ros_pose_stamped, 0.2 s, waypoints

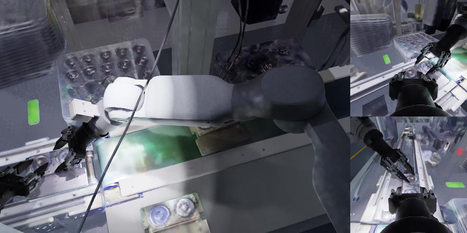R 514 297 33, 0 75 -67, 100 0 0, 63. L 510 340 46, 69 -39 -61, -49 -87 0, 43. Camera 120 76 778, 50 -15 -85, -28 -96 0
right_pose: {position: {x: 0.5137, y: 0.2967, z: 0.0330}, orientation: {x: -0.646, y: -0.644, z: -0.290, w: 0.289}}
right_gripper: {position: 0.0627}
left_pose: {position: {x: 0.5103, y: 0.3396, z: 0.0458}, orientation: {x: 0.868, y: -0.228, z: 0.427, w: 0.114}}
left_gripper: {position: 0.0428}

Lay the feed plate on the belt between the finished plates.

right_pose: {position: {x: 0.5135, y: 0.2960, z: 0.0330}, orientation: {x: -0.647, y: -0.644, z: -0.290, w: 0.287}}
right_gripper: {position: 0.0484}
left_pose: {position: {x: 0.5101, y: 0.3396, z: 0.0457}, orientation: {x: 0.871, y: -0.226, z: 0.421, w: 0.114}}
left_gripper: {position: 0.0474}
